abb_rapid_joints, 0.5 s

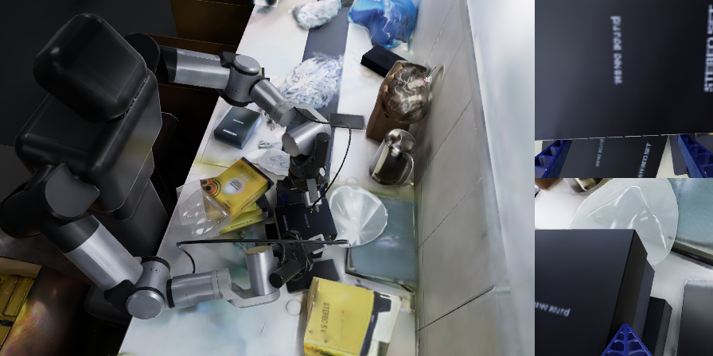R joints -44 -22 19 -69 -66 57 -106, 524 -15 130, 40 68 -61, 58 -71 -41, 0. L joints -71 37 -51 -65 72 82 117, 471 113 144, 4 -19 -98, -92 -40 4, 89. Camera 491 -474 1159, -11 54 -84, 98 21 0
T_ROB_R: MoveAbsJ [-44.2,-21.7,18.8,-69.0,-65.6,56.9,-106.5], vmax, fine, tool0;
T_ROB_R: g_MoveTo 0.0;
T_ROB_L: MoveAbsJ [-70.5,36.7,-51.2,-65.5,72.5,82.4,116.6], vmax, fine, tool0;
T_ROB_L: g_MoveTo 89.4;

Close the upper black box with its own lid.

T_ROB_R: MoveAbsJ [-46.7,-20.8,21.7,-67.8,-61.3,57.9,-102.9], vmax, fine, tool0;
T_ROB_L: MoveAbsJ [-67.5,36.1,-49.0,-60.3,75.7,78.6,122.9], vmax, fine, tool0;
T_ROB_L: g_MoveTo 89.8;
